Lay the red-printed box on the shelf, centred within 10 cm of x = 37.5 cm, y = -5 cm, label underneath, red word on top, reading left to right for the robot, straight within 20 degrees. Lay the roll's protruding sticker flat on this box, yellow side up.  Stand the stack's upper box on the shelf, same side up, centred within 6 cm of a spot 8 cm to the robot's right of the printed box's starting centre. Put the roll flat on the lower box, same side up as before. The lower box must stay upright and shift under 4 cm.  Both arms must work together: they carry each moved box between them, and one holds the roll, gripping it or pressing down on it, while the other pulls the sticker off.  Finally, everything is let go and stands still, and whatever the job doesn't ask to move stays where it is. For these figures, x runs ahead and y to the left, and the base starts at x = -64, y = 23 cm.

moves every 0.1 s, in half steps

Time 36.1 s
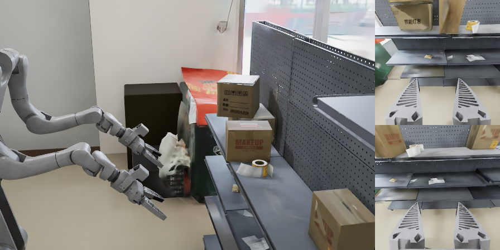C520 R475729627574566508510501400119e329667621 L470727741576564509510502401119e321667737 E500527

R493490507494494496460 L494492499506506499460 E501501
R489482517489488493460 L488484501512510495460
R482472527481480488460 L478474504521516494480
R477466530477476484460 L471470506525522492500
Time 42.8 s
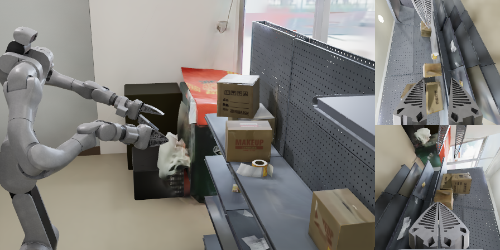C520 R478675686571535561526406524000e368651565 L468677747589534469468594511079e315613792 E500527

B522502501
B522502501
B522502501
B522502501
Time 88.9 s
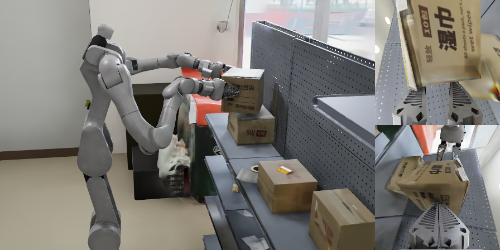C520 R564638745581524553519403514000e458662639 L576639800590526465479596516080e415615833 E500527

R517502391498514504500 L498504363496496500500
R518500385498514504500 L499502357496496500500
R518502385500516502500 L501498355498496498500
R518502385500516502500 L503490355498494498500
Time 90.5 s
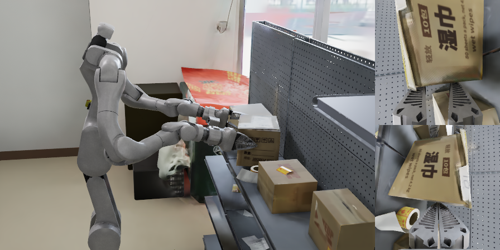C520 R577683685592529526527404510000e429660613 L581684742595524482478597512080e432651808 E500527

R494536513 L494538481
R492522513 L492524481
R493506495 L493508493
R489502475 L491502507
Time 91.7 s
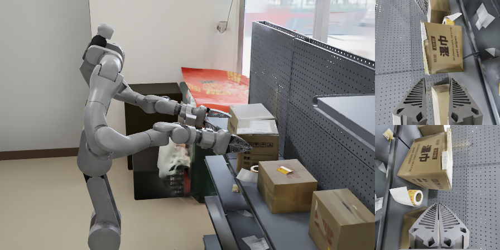C520 R568677665592529527528404510000e417647597 L552680744595524479478597511080e412644819 E500527

R491494495 L480500502
R496496502 L492500501
R500494504
R500494504
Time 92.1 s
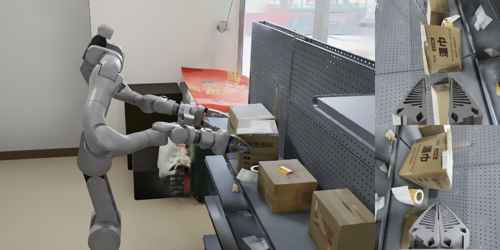C520 R567677665592530527528405510000e416646596 L550680744595525479477597512080e411643820 E500527

R500494502
R500496502
hold
hold
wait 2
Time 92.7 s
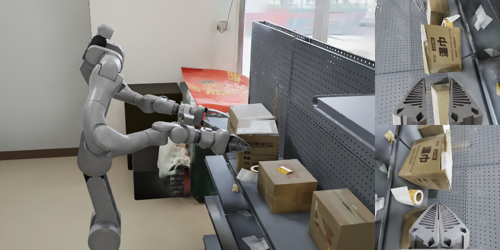C520 R567676665592529527528404510000e416646596 L550680744595525479477597511080e411644819 E500527

R500498496500500500540 L504494480494500503526
R501496492500500500540 L507490459487500505526
R501496488500500500528 L512480431477500507515
R502498486500500500506 L516474415471498509500
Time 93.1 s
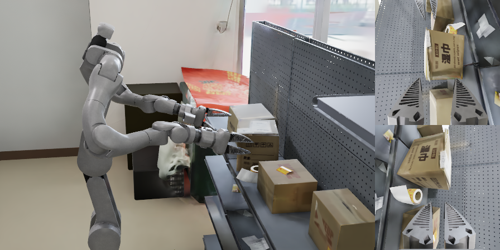C520 R567675664592529527527404510039e416645596 L551679735594527477473596501105e413649814 E500527

R500498482 L518458397466496512500
R501498478 L517446389464496516500
R501500478 L520432380460494515500
R501500476 L521430374458492517500
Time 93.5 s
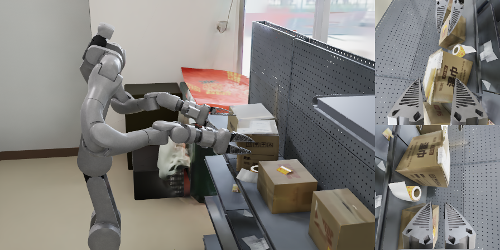C520 R568673660592528527527404509040e415643594 L553671713591532473462589477105e423661795 E500527

R501500476 L523432372458492517500
R499500476 L523430372458494517500
R501500476 L519434369457494519500
R501502476 L520434367457494519500
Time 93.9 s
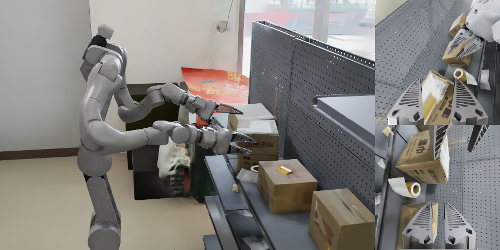C520 R568672656592529527527404510040e414641593 L557660688588536469452573451105e436665768 E500527

R501500476 L521456376455488521500
R499498476 L522478384455480525500
R499500476 L520528414458472529500e473470348
R501500476 L521566444462466530500e455468368
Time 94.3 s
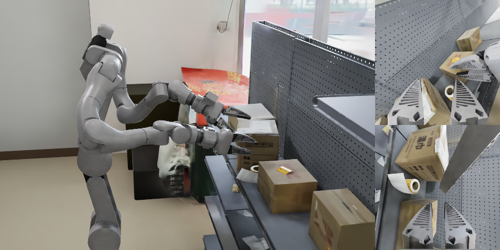C520 R569670651592529527527404510040e412640592 L563659671587542473454547425105e439661741 E500527

R501500474 L518598466464462532500
R501500474 L517604476466462532500
R501500474 L527610495470458533500
R501498474 L532618498468452534500e586470522
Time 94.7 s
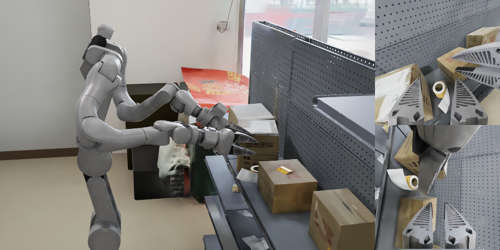C520 R569668647592529528527404510040e411639591 L566676667584552481465524410105e441657734 E500527

R499500476 L530624498468450536500e593464527
R498502480 L530626502465446540500e596458523
R500504484 L523614511470450537500e584458520
R499504488 L516598518476456533500e571462514
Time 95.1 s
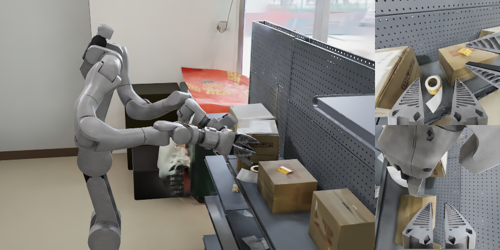C520 R569668644592529528527404510040e410638591 L570691665578562489482505402105e451653737 E500527

R499504490 L510562521485470522500e547472508
R499504494 L511516513495488507500
R499506494 L506496499
R501504494 L502496496
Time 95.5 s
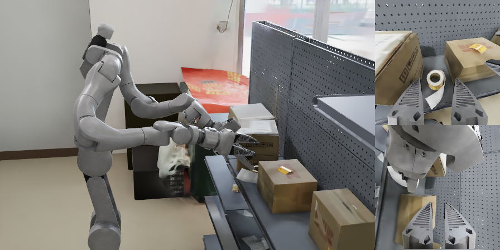C520 R569668644592529528527404510040e410638591 L572697668574567494491501400105e456650738 E500527

R501504494 L501498494
R500502496 L501498494
L500496496
L500498496
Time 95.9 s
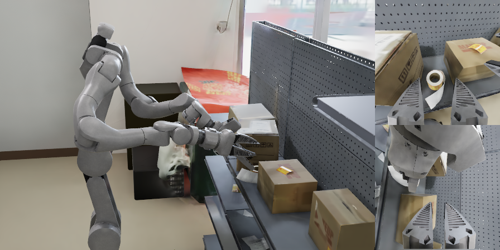C520 R569668643592529527527404510040e410638591 L572696668574567493491500400105e456650738 E500527

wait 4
L510526499
L522554501
L529558509
L530548516
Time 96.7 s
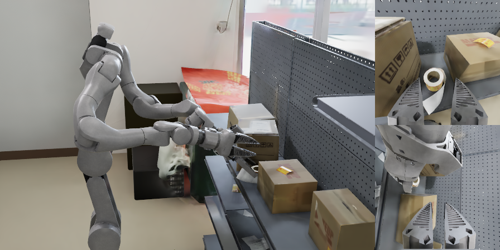C520 R569668643592529527527404510040e410638591 L575706667574567492490499400105e459649739 E500527

L529534513
L526526515
L521516512e525484513
L515510512e522486515
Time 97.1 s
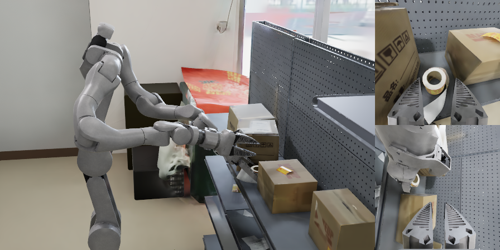C520 R569668643592529527527404510040e410638591 L579711668574567492490499400105e462647741 E500527

L513504514
L507502509
L502500504
hold
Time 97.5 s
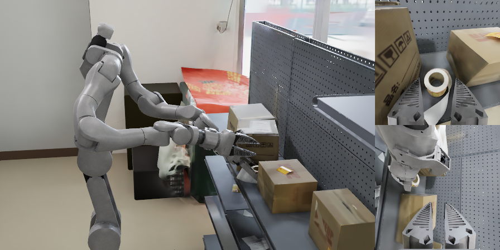C520 R569668643592529527527404510040e410638591 L580711669574567493491500400105e464646742 E500527

hold
L500500502502500500494
L500500502502500500494
L500502500500500500488
L498502500500500500488
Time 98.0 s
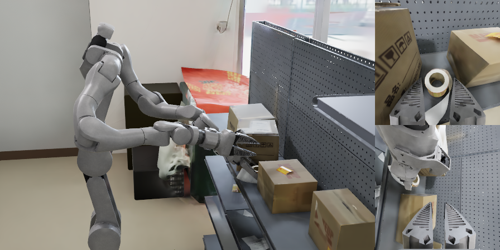C520 R569668643592529527527404510040e410638591 L580711669574567493491500400091e464646742 E500527

L498502500500500500488
L500502500500500500488
L500502500500500500488
L500500500500500500488
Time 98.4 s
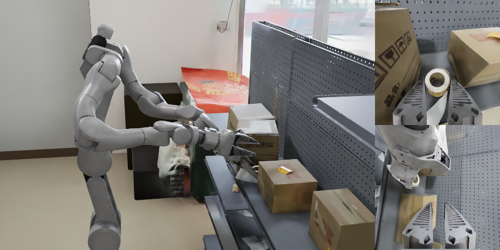C520 R569668643592529527527404510040e410638591 L580711669574566493491500400079e464646742 E500527

L500500500500500500488
L500500500500500500494
L500500500500500500494
L500500500500500500494
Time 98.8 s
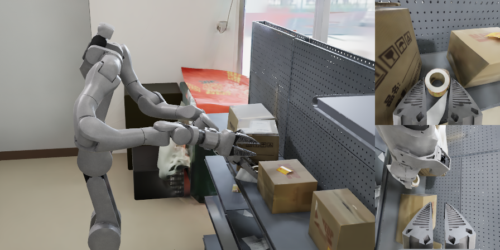C520 R569668643592529527527404510040e410638591 L580711669574566493491500400078e464646742 E500527

L500500500500500500504
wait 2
L500478498
L502456496
L505438493
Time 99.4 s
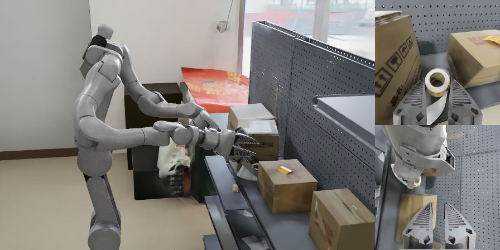C520 R569668643592529527527404510040e410638591 L580707669574567494491501400078e464645741 E500527

L507432489
L507436489
L507442489
L505458493
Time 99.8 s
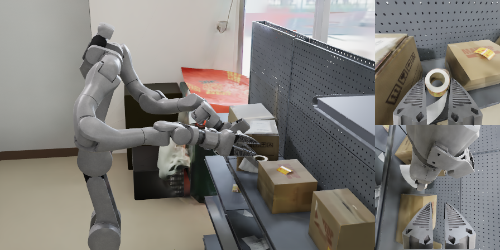C520 R569668643592529527527404510040e410638591 L581697667574567494491501400078e466643739 E500527

L505468495
L504482498e511492505
L504488500e509494507
L507490505
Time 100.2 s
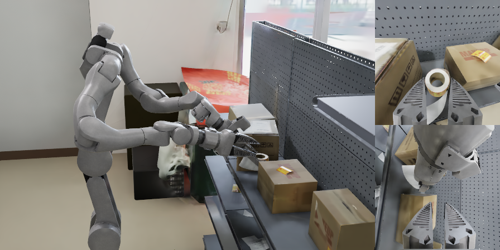C520 R569668643592529527527404510040e410638591 L581694667574567493490500400078e467642740 E500527

L504492502
L502492500
L502492500
L502494500
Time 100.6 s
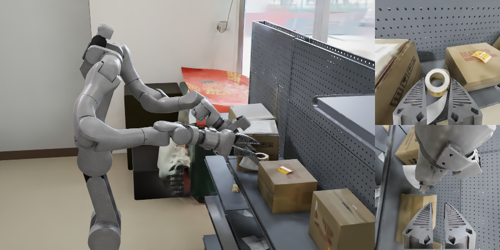C520 R569668643592529527527404510040e410638591 L581694667574567493491500400078e467642740 E500527

L502496500
hold
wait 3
L500480502500500496500
L502460504501500494500
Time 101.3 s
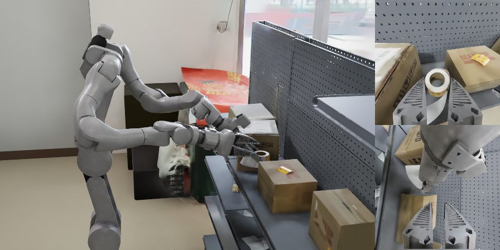C520 R569668643592529527527404510040e410638591 L582690667576565494491500400078e467642740 E500527

L497442508499500492500
L497430510499500488500
L497416512500500486500
L498406514500500484500
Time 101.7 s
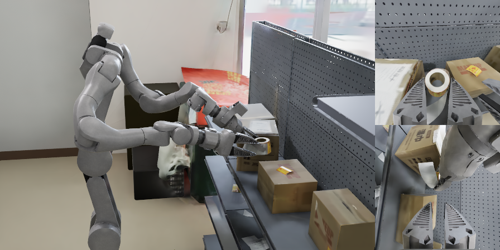C520 R569668643592529527527404510040e410638591 L582673669582557493491500400078e465644741 E500527

L500394518498500482500
L500390520498500482500e481512488
L501400544500500484500e482516500
L499412556497502488500
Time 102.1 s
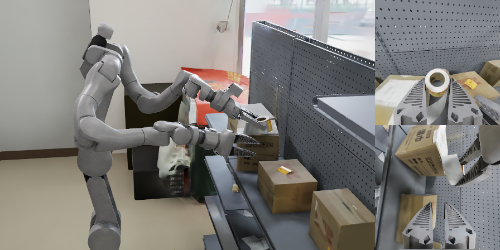C520 R569668643592529527527404510040e410638591 L583651675588547492491500400078e463646742 E500527

L507446591499502492500
L508476608500504496500
L508502620502506500500
L508512620502506502500
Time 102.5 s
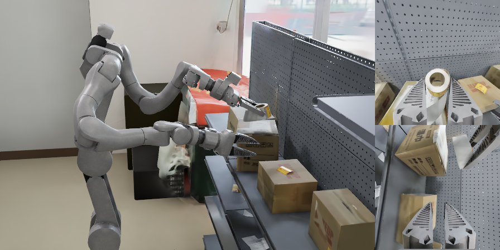C520 R569668643592529527527404510040e410638591 L585645696589544489488499401078e462651754 E500527

L508516624504504502500e485522573
L508518620504504502500e486514583
L508518622504504502500
L510516624504506500500
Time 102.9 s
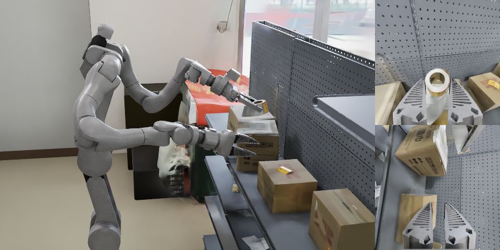C520 R569668643592529527527404510040e410638591 L587648719588545486484499401078e460653772 E500527

L511512630
L511512628504502502500
L510516624
L511520626503500506500e473458612
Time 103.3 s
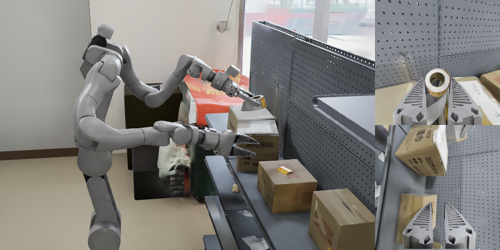C520 R569668643592529527527404510040e410638591 L589650743587547484482500402078e456649793 E500527

L511528626503496508500e474454600
L516528635503490508500
L515532627503490510500
L514536620503488512500e487454559
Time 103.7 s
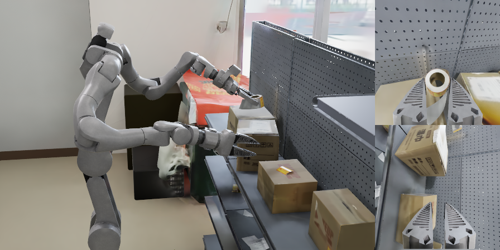C520 R569668643592529527528404510040e410638591 L591656767584553489487500401078e453641808 E500527

L512540618502486514500e492448553
L514544624502486514500
L510546584502490514500
L505548543502494514500
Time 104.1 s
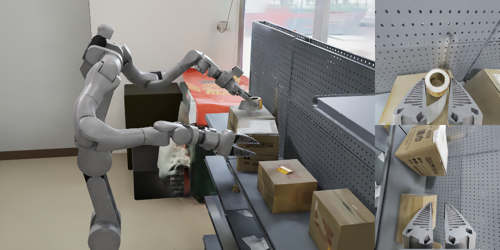C520 R569668643592529527527404510040e410638591 L594665785579561495494500400078e452633815 E500527

L501544512501498512500e511468513
L499540508501500510500e508466519
L502522520503498506500
L503514510
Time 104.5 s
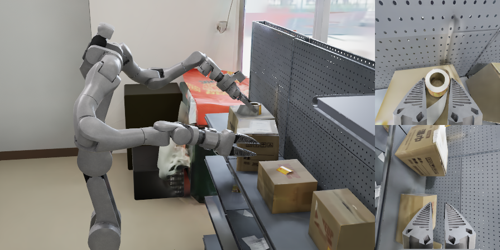C520 R569668643592529527528404510040e410638591 L594672786575566496494501400078e454628817 E500527

L500508502
L500504502e501486508
L500502504e501486508
L499502506
